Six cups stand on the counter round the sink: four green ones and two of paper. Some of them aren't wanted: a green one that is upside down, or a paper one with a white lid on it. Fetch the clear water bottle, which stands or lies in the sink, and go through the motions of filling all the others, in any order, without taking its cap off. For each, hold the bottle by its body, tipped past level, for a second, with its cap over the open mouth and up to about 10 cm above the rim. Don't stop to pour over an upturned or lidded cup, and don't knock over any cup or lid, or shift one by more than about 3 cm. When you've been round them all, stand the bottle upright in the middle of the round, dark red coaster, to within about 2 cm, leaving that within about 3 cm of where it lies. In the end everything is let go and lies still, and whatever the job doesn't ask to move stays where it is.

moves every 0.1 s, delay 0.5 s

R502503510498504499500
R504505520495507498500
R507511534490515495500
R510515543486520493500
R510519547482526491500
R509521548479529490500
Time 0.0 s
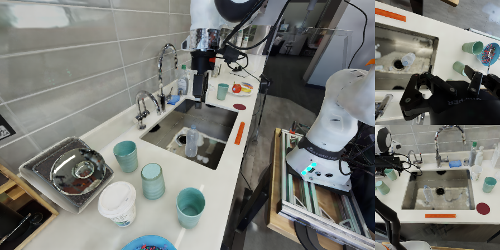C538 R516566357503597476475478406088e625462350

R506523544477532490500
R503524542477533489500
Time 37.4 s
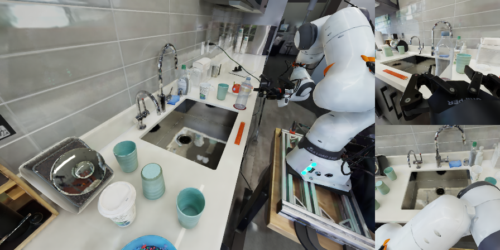C538 R619599476400497497497500600088e644508423

hold
hold
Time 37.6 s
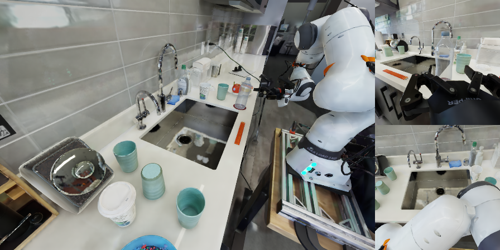C538 R619599476400497497497500600088e644508423

hold
hold
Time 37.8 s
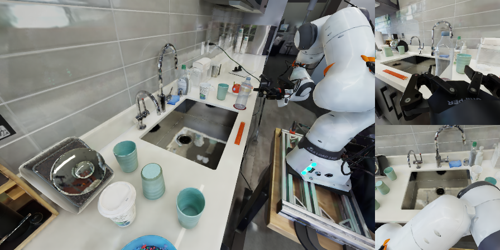C538 R619599476400497497497500600088e644508423

hold
hold
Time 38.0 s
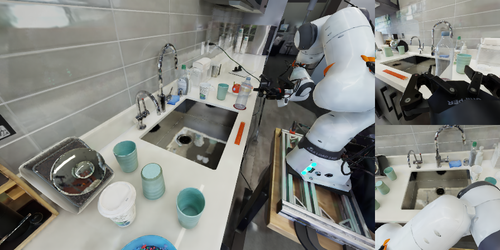C538 R619599476400497497497500600088e644508423

done
